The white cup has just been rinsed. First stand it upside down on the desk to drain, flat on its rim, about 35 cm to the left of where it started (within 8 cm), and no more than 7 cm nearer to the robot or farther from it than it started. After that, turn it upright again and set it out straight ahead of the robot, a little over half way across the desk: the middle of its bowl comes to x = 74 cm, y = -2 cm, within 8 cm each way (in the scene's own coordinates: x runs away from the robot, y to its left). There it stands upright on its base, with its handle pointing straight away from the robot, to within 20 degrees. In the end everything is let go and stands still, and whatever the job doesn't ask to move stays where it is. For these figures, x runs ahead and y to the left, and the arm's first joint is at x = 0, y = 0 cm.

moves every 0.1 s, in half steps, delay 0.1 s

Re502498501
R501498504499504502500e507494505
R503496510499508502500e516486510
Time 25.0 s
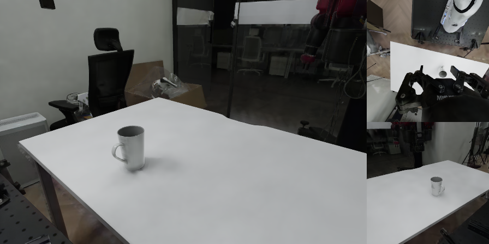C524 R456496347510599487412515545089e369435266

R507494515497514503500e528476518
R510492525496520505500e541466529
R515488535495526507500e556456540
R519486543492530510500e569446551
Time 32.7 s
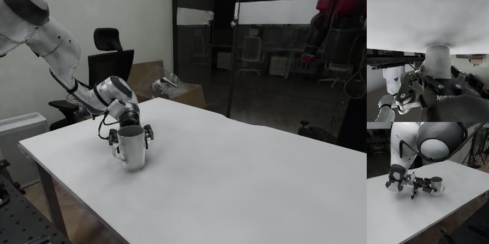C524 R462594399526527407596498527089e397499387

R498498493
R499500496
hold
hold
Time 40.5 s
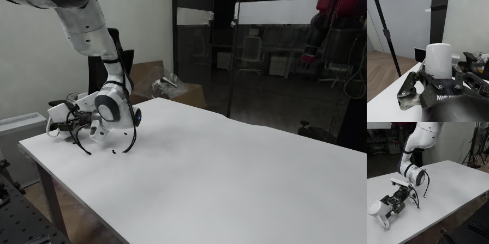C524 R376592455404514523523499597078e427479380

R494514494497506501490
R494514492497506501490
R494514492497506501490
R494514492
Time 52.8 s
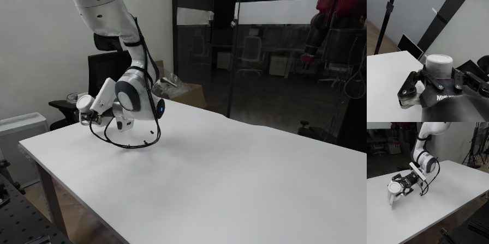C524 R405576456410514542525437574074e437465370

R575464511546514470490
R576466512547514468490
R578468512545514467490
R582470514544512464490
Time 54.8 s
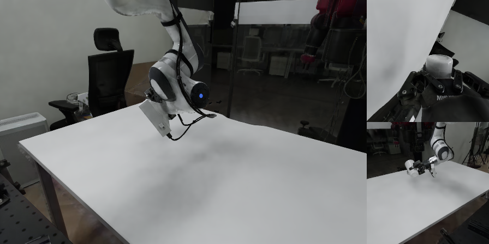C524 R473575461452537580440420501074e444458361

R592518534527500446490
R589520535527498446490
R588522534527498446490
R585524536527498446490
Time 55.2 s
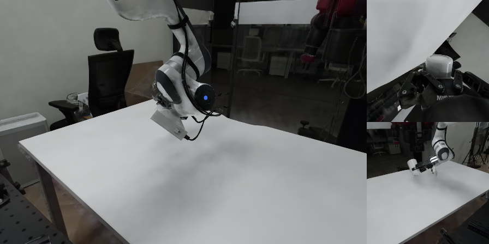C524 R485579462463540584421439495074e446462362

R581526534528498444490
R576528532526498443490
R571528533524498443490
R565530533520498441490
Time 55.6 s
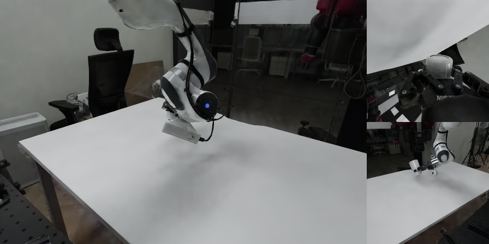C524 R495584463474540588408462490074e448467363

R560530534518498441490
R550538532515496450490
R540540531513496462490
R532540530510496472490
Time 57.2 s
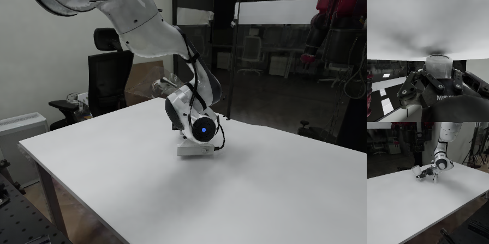C524 R507599464489540591401497489074e451481367

R501504522506496496490
R499504521506496496490
R499504515503496497490
R497504508
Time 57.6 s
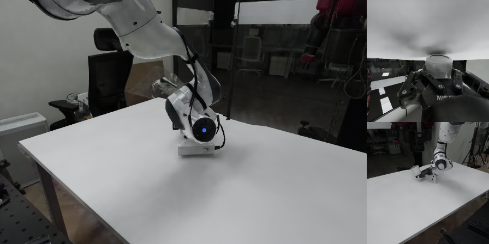C524 R507599466488538592401499488074e450483368

R497504503
R498504499
R497504497
R498504495
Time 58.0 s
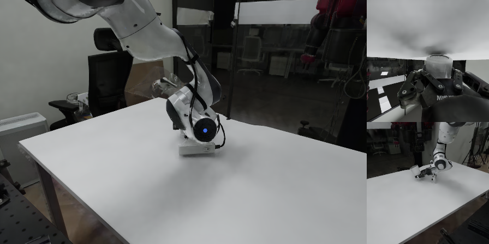C524 R507599467488537592401500487074e450484368

R498504495
R498516493
R497528490
R496532482494500500490
R495536473492500499490
R493538459488500498490
R493538447485500499490
R494540439484500499490
R494542430482500498490e490484505
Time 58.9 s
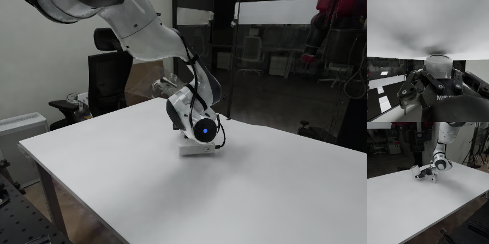C524 R507599467488537592401500487074e450484368

R496542427482500498490e488482504
R495538428482500498490
R492530436484502499490
R491520446485502499490
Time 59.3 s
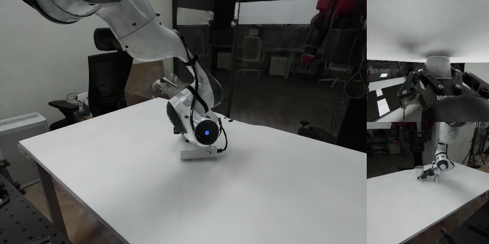C524 R508602462488541590401501486074e449483369

R491518446485502499490
R492516444485502501490
R492514451487500500490
R492512457489500501490
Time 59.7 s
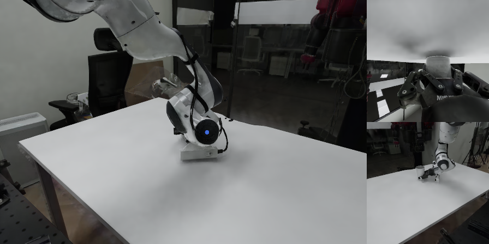C524 R508602460488543590401501487074e448482369

R492510468491500501490
R494508475493500502490e492490504
R496506480496500501490e492494504
R496504486
R499504491499500504490
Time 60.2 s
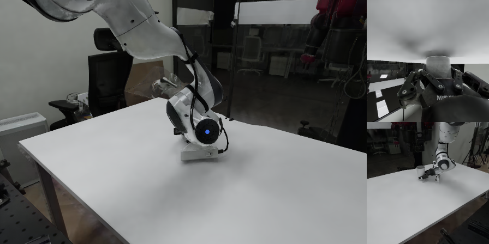C524 R509602459488543589401502486074e448482369

R499504491
R499504491
R499504491
R499504491
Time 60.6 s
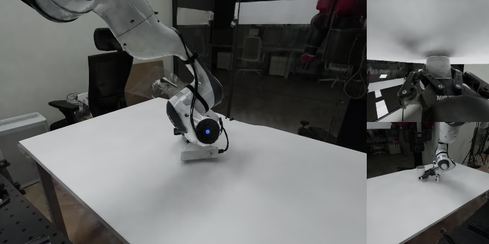C524 R508602459488543589401502486074e448482370

R498504493
R498504493
R498504493
R498504493
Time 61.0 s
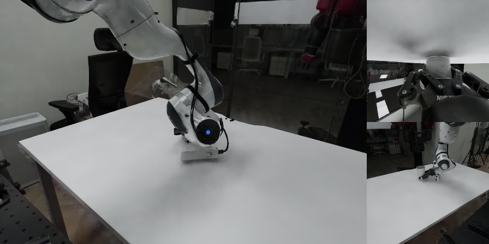C524 R509602459488543589401501486074e448482370

R499500497500500500515
R500498500500500500515
R500498500500500500515
R499494502500500500509
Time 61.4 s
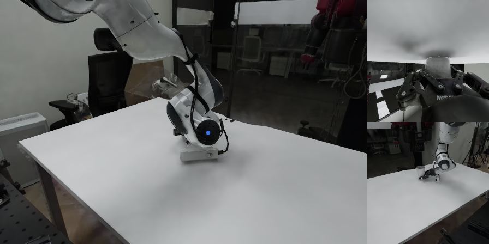C524 R508603458488543589401500486085e448482370

R502484494
R505476487
R509466461
R509456437
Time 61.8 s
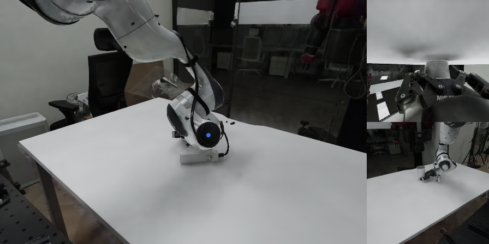C524 R509605456488544589401500487089e448483370

R505454442
R504434427e496430480
R502416416505496498500e495414473
R498386415504496495500
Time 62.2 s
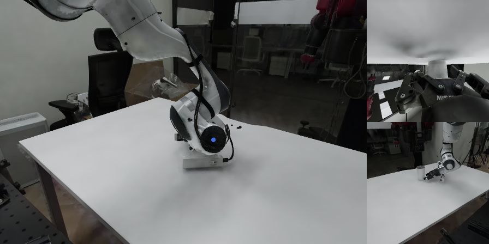C524 R512603446489544589401498488089e449479368

R494364420504496495500
R484352448504496495500
R477348469503496497500
R471384486503496497500
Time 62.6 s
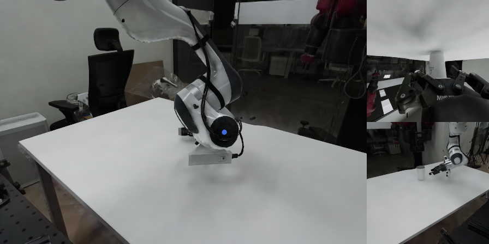C524 R516589435489544589401500488089e448469364

R468422495
R471456498e476458490
R475476500
R481480500
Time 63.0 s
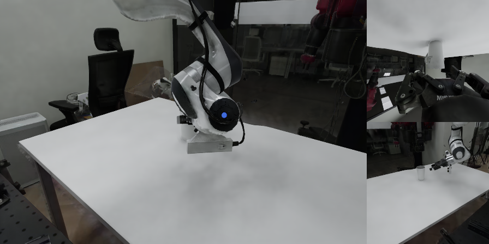C524 R514579434489543590401500488089e445460362

R487478502
R494480500
R498484499
R501492498
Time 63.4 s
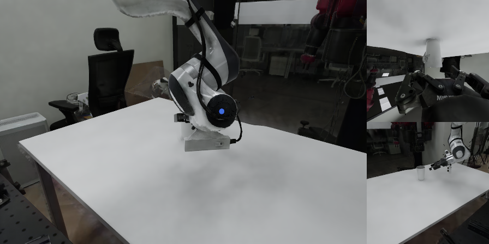C524 R512577434488543590401500487089e443458361

hold
R502504501
R502506501
R502506501
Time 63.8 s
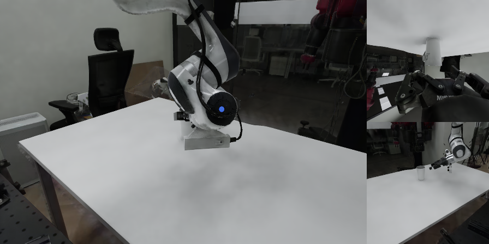C524 R511576434488543590401500487089e443457361

R502506501
R502506501
R502506501
R504506501
R504506501
R504506501
R504506501
R503504503
R503502503
R503500503
R503500503
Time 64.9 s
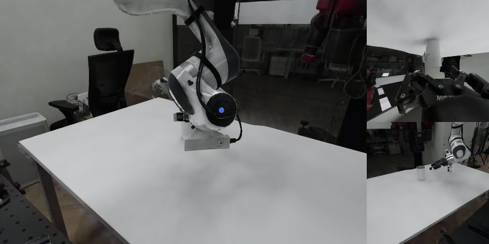C524 R511577433488543590401501487089e443457361

R503500503
hold
hold
hold
hold
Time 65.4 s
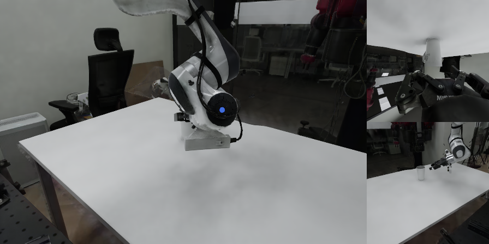C524 R512577434488543590401501486089e443458361

hold
hold
hold
hold
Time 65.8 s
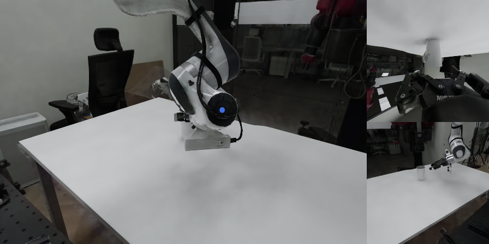C524 R512577434488543590401501486089e443458361

hold
hold
hold
hold
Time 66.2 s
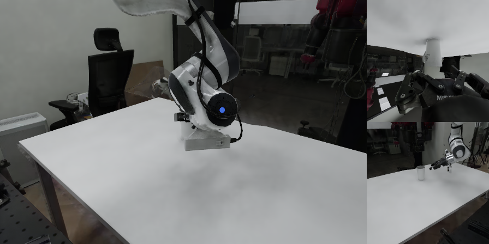C524 R512577434488543590401501486089e443458361

hold
hold
hold
